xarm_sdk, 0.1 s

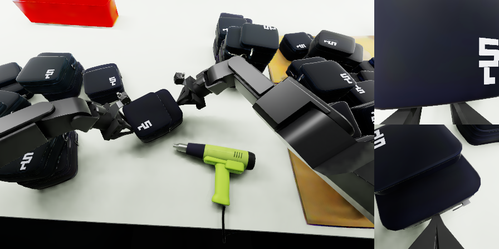R 583 58 60, -8 74 -67, 99 14 3, 0. L 488 223 52, 24 -47 -85, -83 -56 8, 35. Base. Camera 218 26 546, 50 0 -87, 1 -100 0
right.set_servo_cartesian([583.0, 57.5, 60.4, 177.1, -48.0, 100.1])
right.set_gripper_position(0)
left.set_servo_cartesian([488.2, 223.0, 51.7, 174.7, -31.5, -53.2])
left.set_gripper_position(300)
base.move(0.0, 0.0, 0.0)

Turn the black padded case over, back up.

right.set_servo_cartesian([585.9, 58.6, 77.9, 166.5, -50.0, 107.9])
left.set_servo_cartesian([494.5, 225.8, 69.1, 186.7, -31.6, -60.8])
left.set_gripper_position(309)
